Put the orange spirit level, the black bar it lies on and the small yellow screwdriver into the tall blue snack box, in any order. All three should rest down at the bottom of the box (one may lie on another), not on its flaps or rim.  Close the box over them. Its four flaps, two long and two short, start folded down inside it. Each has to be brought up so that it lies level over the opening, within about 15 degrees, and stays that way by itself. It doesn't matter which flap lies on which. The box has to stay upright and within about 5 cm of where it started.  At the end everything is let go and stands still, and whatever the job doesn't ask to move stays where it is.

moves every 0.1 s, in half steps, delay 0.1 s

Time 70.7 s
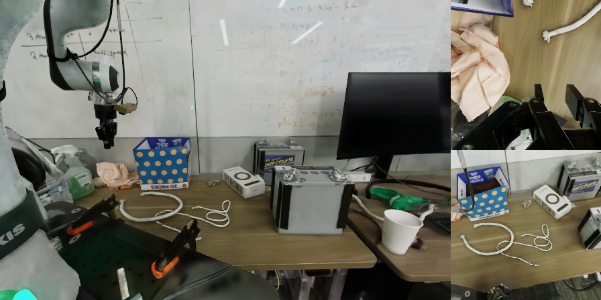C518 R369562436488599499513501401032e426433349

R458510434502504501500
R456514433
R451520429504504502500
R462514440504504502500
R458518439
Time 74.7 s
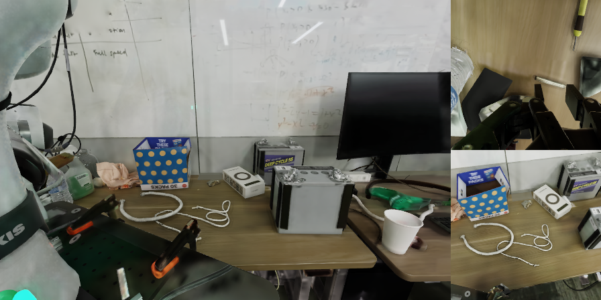C518 R322599390478598498512500401032e399450350

R504500500
R504500500
hold
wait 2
Re505500503
R504504495497500501500e502500501
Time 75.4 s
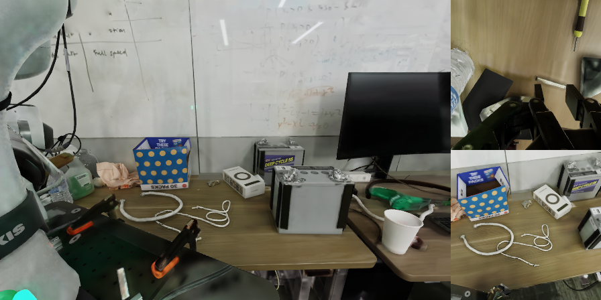C518 R323599390478598498512501401032e398450350

R506508492e496502498
R510516489494500499500e489502495
R513522486495498497500e480504491
R514526484493498497500e470504484
R516528481493496497500e463504480
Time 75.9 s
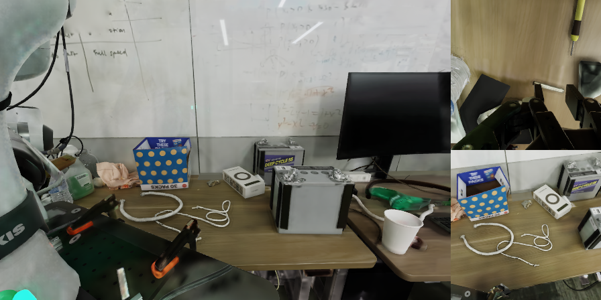C518 R325602389479598496510498401032e397451350

R517530477493496497500e456504475
R520530476494496495500e454504472
R523532475494496495500e453504469
R525530474495496497500e452504467
R526528472495496497500e451504464
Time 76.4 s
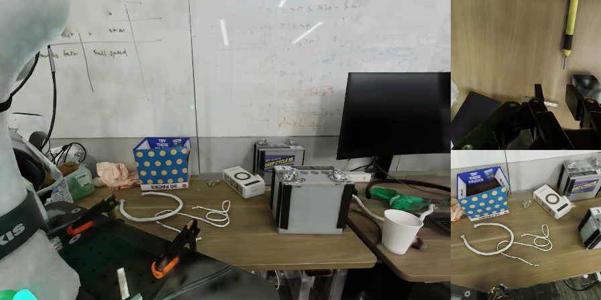C518 R329608386481598493509494401032e390452345

R524526472e451504462
R522522473496498498500e451504462
R519520474e452504460
R519516474498498504500e455504459
R515514476e457504460
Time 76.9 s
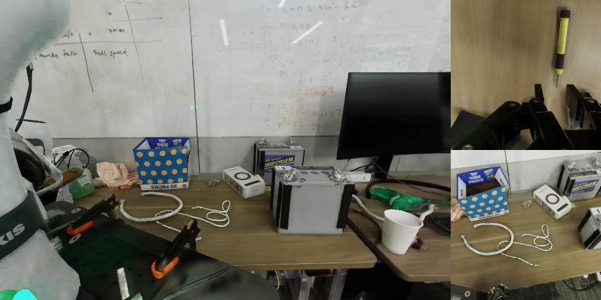C518 R334612383482598493507494400032e381453339

R511510476502496505500e461504460
R506508478502496505500e463504461
R503506479504496506500e466504464
R500506480504496506500e469504466
R498504481502496505500e474504470
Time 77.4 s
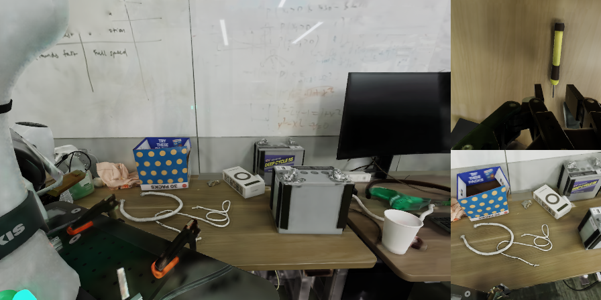C518 R337613381481598497506499400032e375454333

R497504483502496505500e479504475
R494502484501496507500e483502479
R492502485499496506500e489502486
R491504487497496505500e493502492
R491504487496496505500
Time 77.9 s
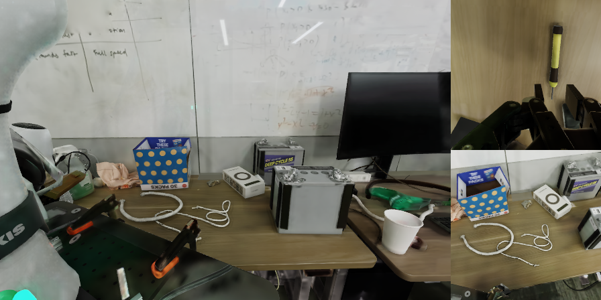C518 R338613381480598500506501400032e372454329

R491504487496496505500
R492504490
R492502494
R495502497
R496502500
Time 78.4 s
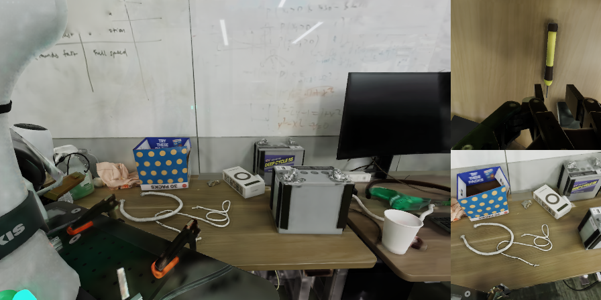C518 R337614379478598498508500400032e372454329

R497500503
R498500504
hold
hold
hold
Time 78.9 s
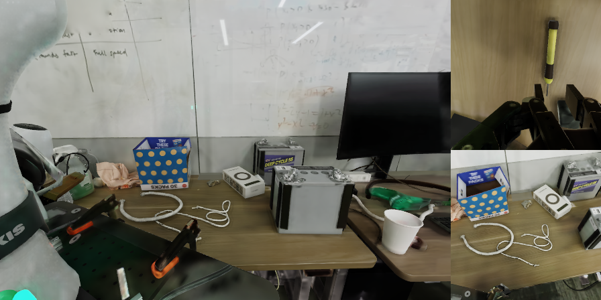C518 R337614379478597498508500400032e371455329

hold
R500532500
R498560499
R497568501
R497564501
R497552503
R495538506
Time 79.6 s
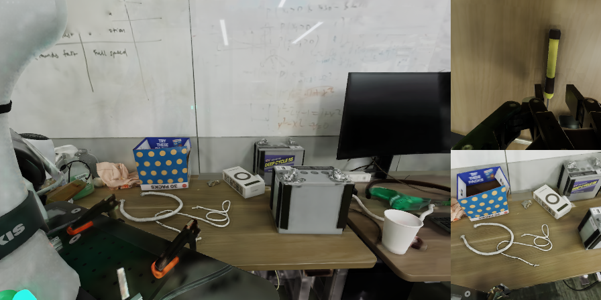C518 R337623378479598497508499400032e370461330

R494530508
R494518508
R496510509
R497508507
R499508506
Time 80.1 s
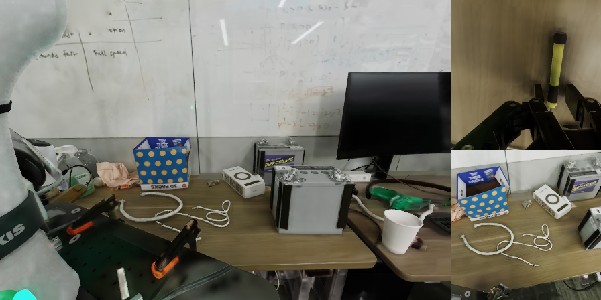C518 R336626379478598497508499400032e369465331

R500508504502502501468
R500508504502502501468
R501508503502500501471
R502510496500500500480
R503510493500500500488
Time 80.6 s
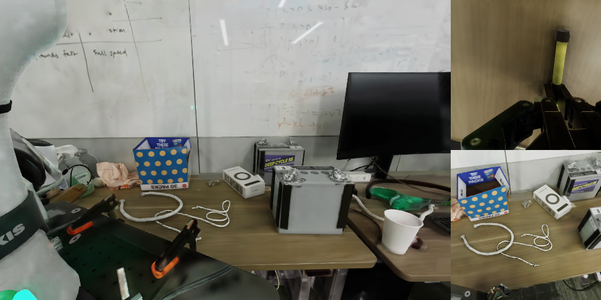C518 R336626380478597498508500400012e370465331

R503510493500500500488
R503510493500500500488
R503510493
R503510493
R503510493
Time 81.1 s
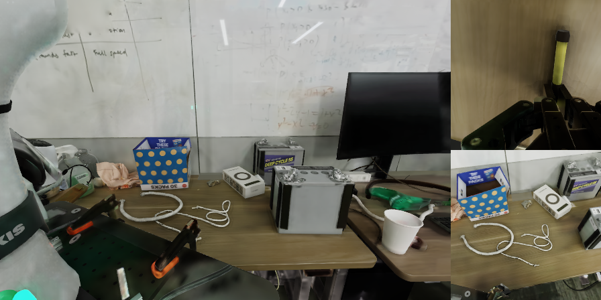C518 R336626380477597499508501400012e370464331

R503510493
R503496493
R503482493
R503468493
R503456493
R503414499
R505376504
R508384502
R510406489
R513438477495502497490
R519464474493502497490
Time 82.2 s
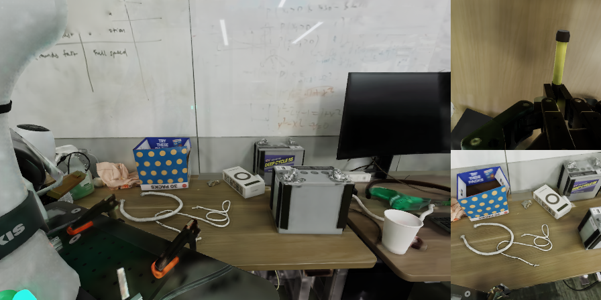C518 R334613384476597501508503400012e372456330

R518476475494502495490
R516478479494502495490
R510476483
R506478487
R502484492
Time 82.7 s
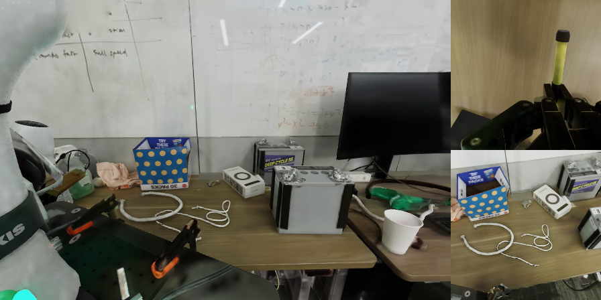C518 R336611381478598498508500400012e372453328

R501494498
hold
R500506504
R500508504
R498508504
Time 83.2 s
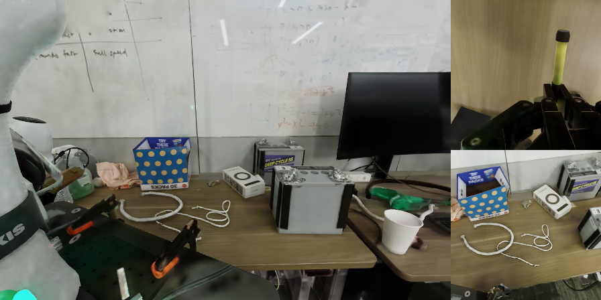C518 R337609380478598498507499400012e372450327

R498508504
R498508504
R498508504
R498508504
R498506504
R497506505
R496504505
R495502506
R496502505
R498500504
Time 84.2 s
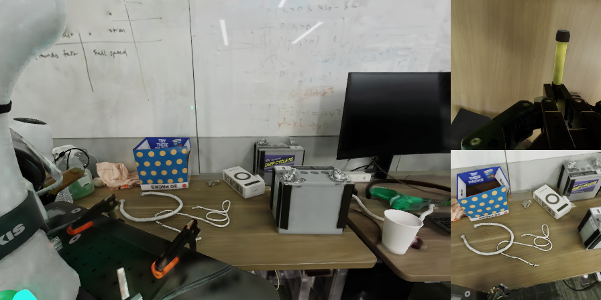C518 R336610381478598498507500400012e372451327

hold
hold
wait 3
R509458518
R523418537502498496490
R532378555503500495490
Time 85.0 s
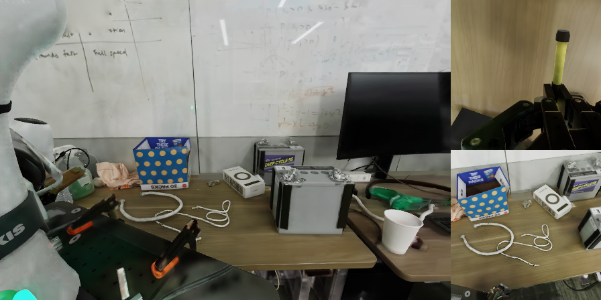C518 R337609384479598499509501400012e373449327

R540350556
R549340551498504495490
R557344544496504494490
R568356547497504492490
R574370550497504492490
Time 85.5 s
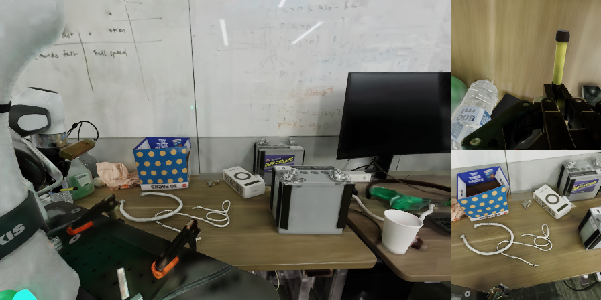C518 R345586401483599502510504401012e378439325

R574376554496504494490
R500500500500500500490
R500500500500500500490
R485516480
R492512488
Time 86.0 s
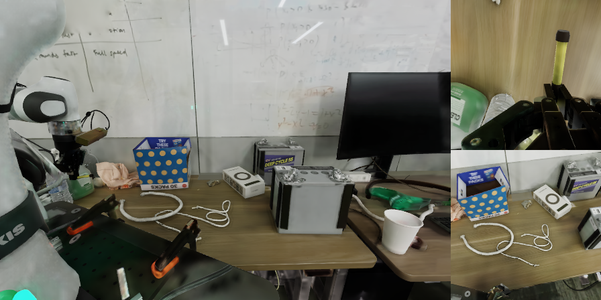C518 R351583406487599501510503401012e380436326

R498504499
hold
R497498503
R497498503
hold
hold
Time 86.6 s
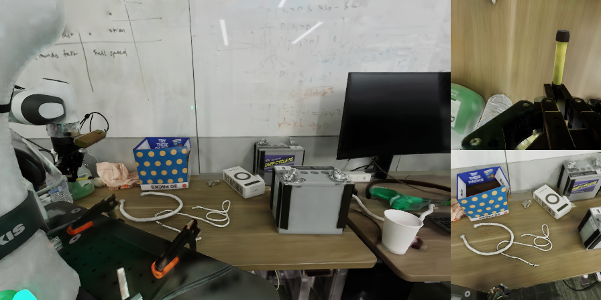C518 R351584406486599502509503400012e379437325

hold
hold
hold
R504500500
R504500500
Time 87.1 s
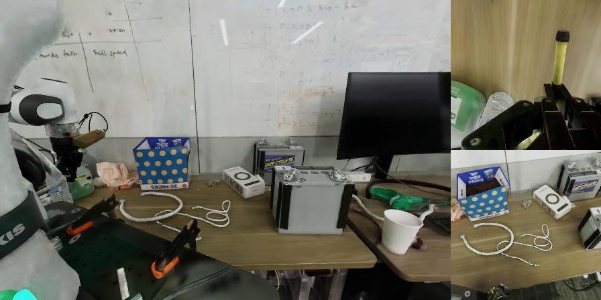C518 R351584406486599503510504401012e379437325

R504500500
R504498500
R503498499
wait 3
R506502501e503500503
R516510512499500497490e511504518
R533520529498500495490e524512540
R551532548497498492490e540522565
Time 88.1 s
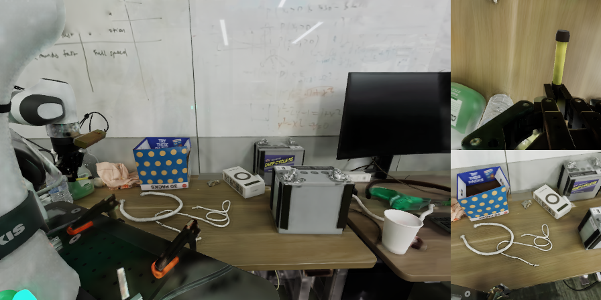C518 R353584407488599503510504401012e381438328

R564542567495500491490e558530589
R567546584496502494490e574538603
R568546596497504497490e585542606
R564542600499506497490e593544603
R557536599502508501490e596544593
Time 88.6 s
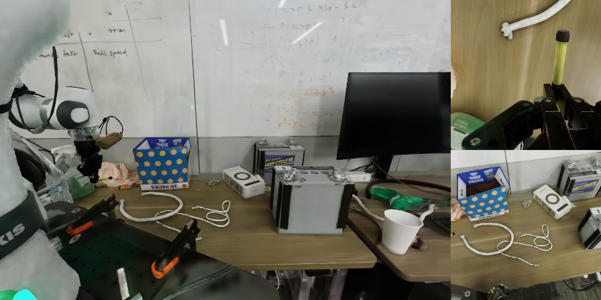C518 R368591418494600500513501401012e391442340

R547526593504508502490e592540578
R535518580505508504490e578534560
R520510562505506504490e558528542
R502506543503506503490e534520527
R489502528503506503490
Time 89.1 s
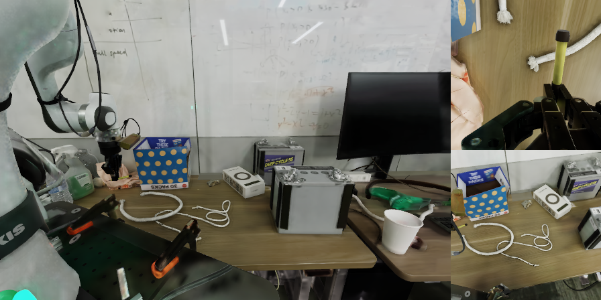C518 R377595430493600502511503401012e403446350

R484500519
R486500516
R491500515
R495500515
R498500514
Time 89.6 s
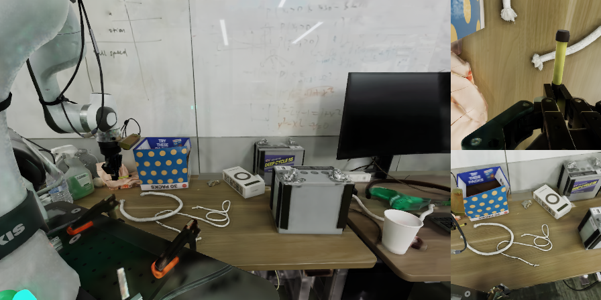C518 R376595431493600503510504401012e404447351

R499500511
R501500507
hold
hold
R497500497
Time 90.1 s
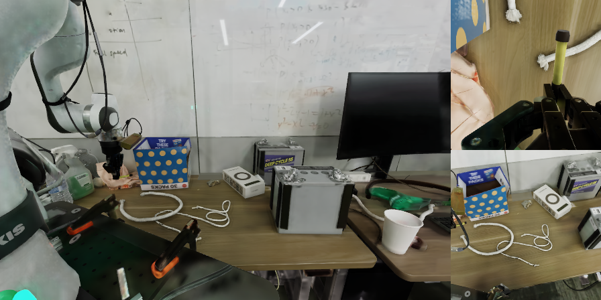C518 R376595433492600503509504400012e405448352

hold
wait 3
R507452499499500497490
R511406501500500496490
R516360499
R521326492499500493490
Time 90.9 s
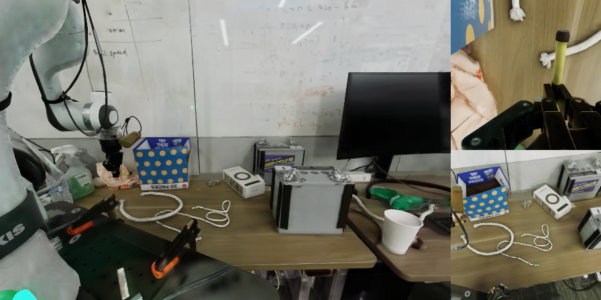C518 R375589435493600505509506401012e406444350

R521358479
R532362479496500494490
R542368486496502494490
R557390506496502494490
R564408523495502496490
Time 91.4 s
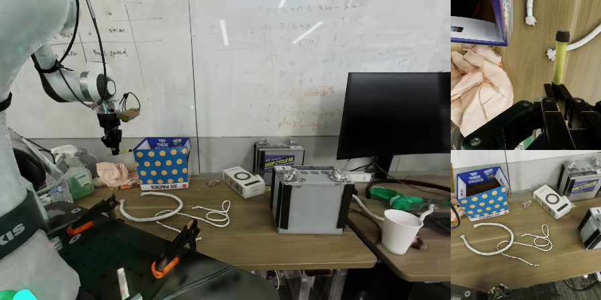C518 R379565439495600506509507401012e409432344

R566426533
R549452527
R549472538
R551486548496494498490
R557494562496494498490
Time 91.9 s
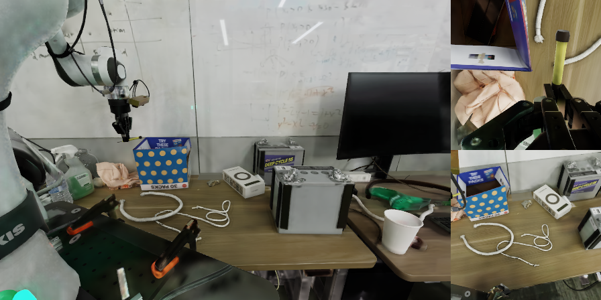C518 R389555446497600506506506400012e413429343

R545500554496494498490
R547508559496494498490
R548510567496494498490
R553510575496494498490
R544508562496494498490
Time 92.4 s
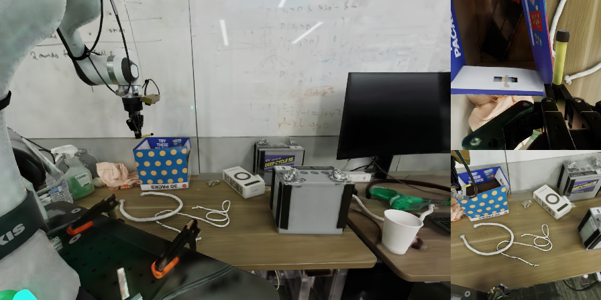C518 R399555457498600506506506400012e416435348

R546510568498494499490
R547510570498494499490
R550508574498494499490
R541508563496494498490
R537508559497494501490
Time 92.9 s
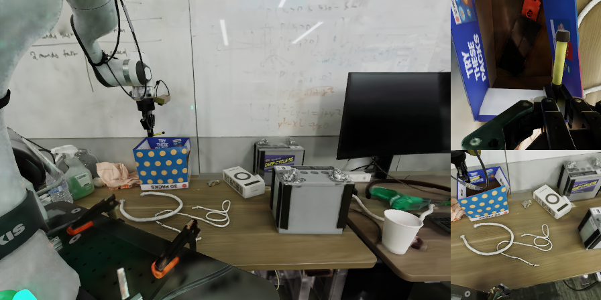C518 R408557469499600506506506400012e419444354

R530506554497494501490
R526506548497492501490
R523504541497492501490
R519504535497494501490
R514502531497494501490
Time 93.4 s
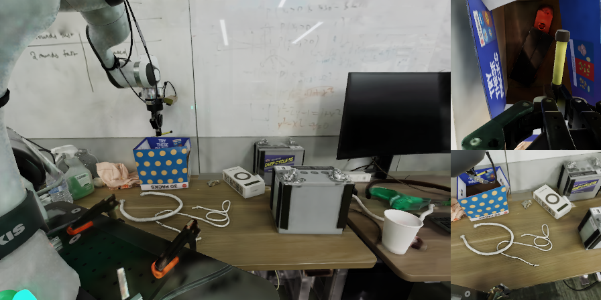C518 R414558476500600506506506400012e421452359

R511502525497494501490
R510500522497494501490
R510500520497494501490
R512500521497492501490
R510500516497492501490
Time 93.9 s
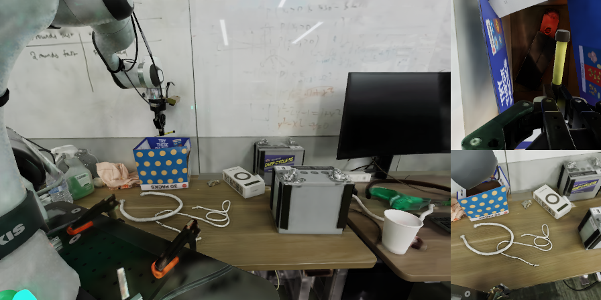C518 R416558480500600506505506400012e423457361

R507500510497494501490
R504500506497494501490
R501498503497494501490
R500496500497494501490
R500496500497494501490
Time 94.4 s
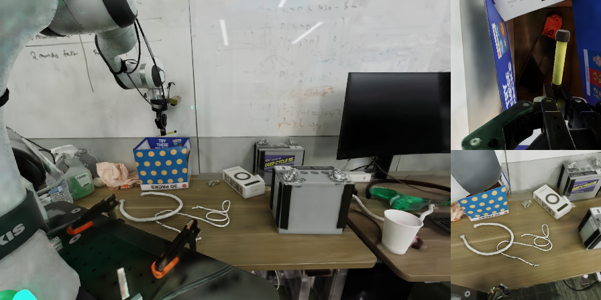C518 R416558481500600506506506400012e423460362

hold
hold
hold
hold
hold
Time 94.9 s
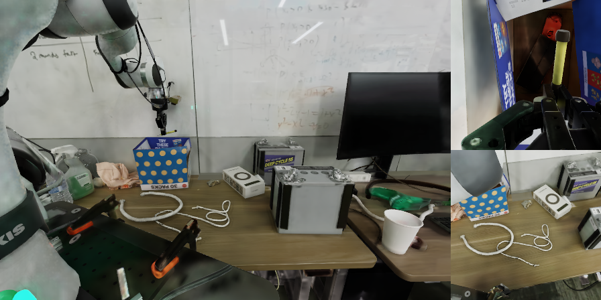C518 R417558481500600505509505400012e423461362

hold
hold
hold
hold
hold
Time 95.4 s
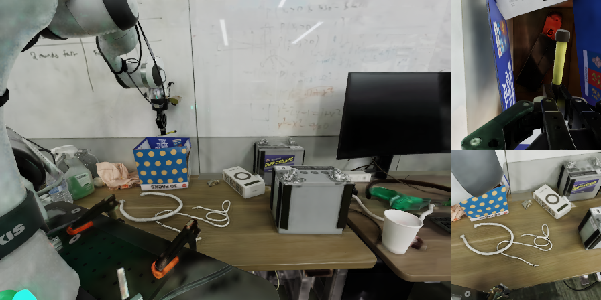C518 R416558481499600505508505400012e423462362

R503528499
R507558499
R511584501
R513602506
R512606512
R510606516
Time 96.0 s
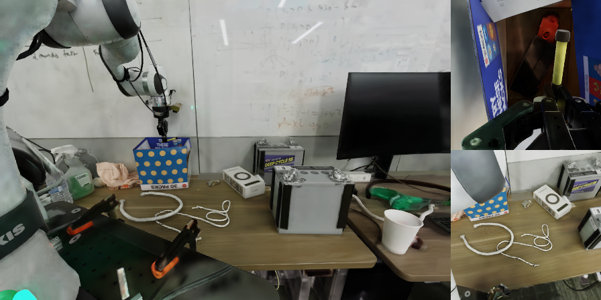C518 R418571479500600502508502400011e424468363

R507588519505500503490
R504584524510500502490
R503582528515500505490
R507562528515500505490
R511542523512500503490
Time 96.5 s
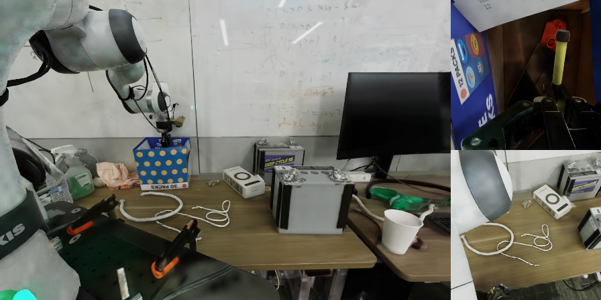C518 R420587480500600505509505401011e425479365

R526518525511500505490
R538500528511500505490
R542492528511500505490
R544490525509500504490
R527484517505500504490
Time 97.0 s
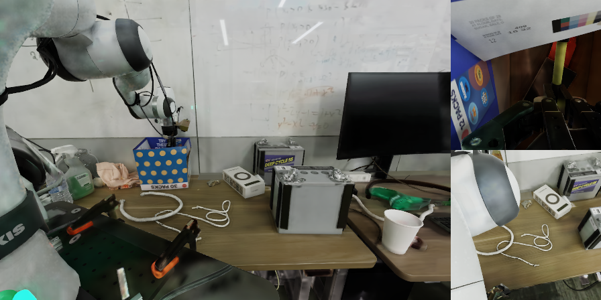C518 R428589483499600509509509401011e428482365

R510478511
R490470502498500504490
R478464494495500502490
R472454489491500500490
R469446486491502500490
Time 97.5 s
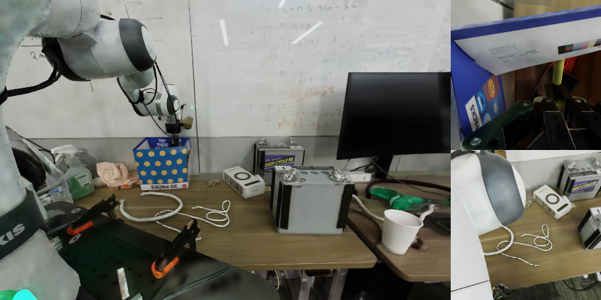C518 R429586484499600509509509401011e429482365

R471442487494502499490
R475442486494504499490
R482450483494504499490
R487458481495506497490
R489472482496506498490
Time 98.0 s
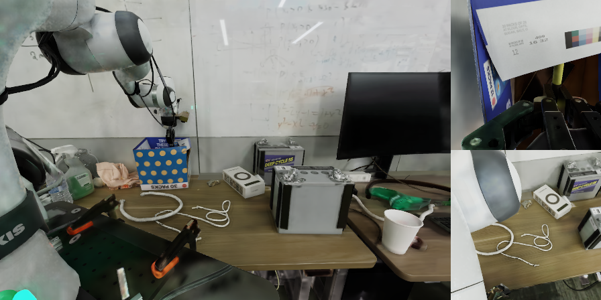C518 R424577485498600507511507401011e428478365

R488480479496506498490
R462490473495506497490
R436496468496506498490
R437498471497506497490
R451470473497506497490
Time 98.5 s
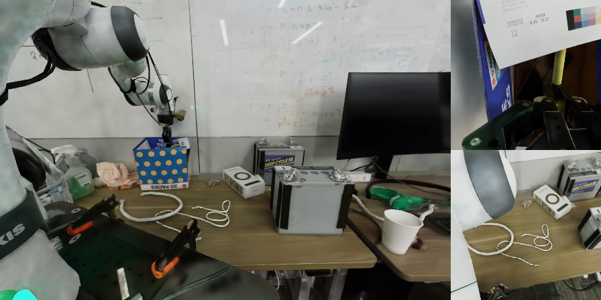C518 R417577483497600505511506401011e426476364

R474442481499506497490
R493416490501516498490
R503402493501524498490
R504398491499530497490
R499400488498532499490
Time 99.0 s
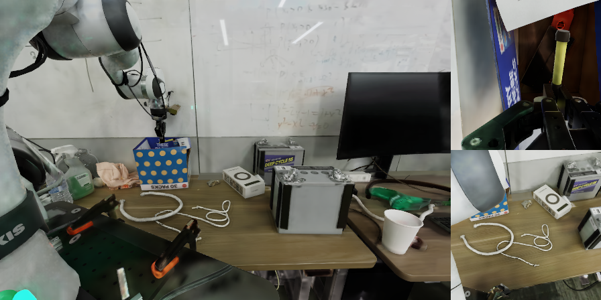C518 R413565485497600508505508400011e423470363

R499430484497572503490
R498460481495610506490
R501486478494642508490
R502498477494656508490
R503502479494662508490
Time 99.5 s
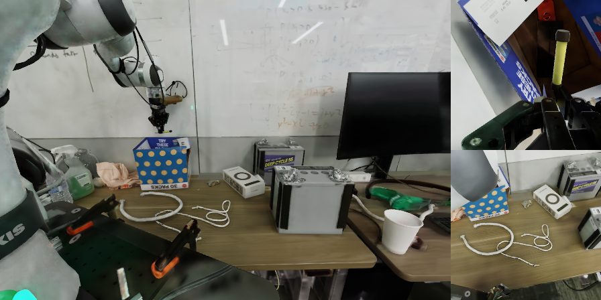C518 R412557485497600508446505416011e421465362

R504500482493666510490
R505498485495620506490
R509500486497574503490
R509502486496538498490
R509504486496520498490
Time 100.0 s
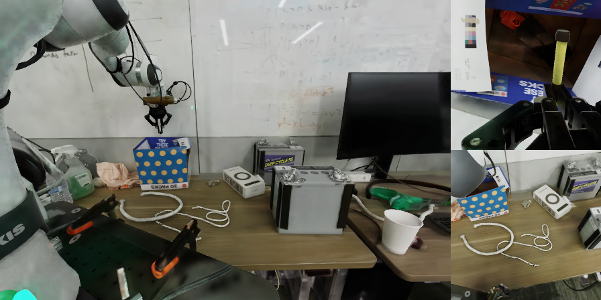C518 R412556484497600508405500467011e418464362

R508504488496512498490
R508504488498510499490
R505504489499508497490
R504502491
R500496496
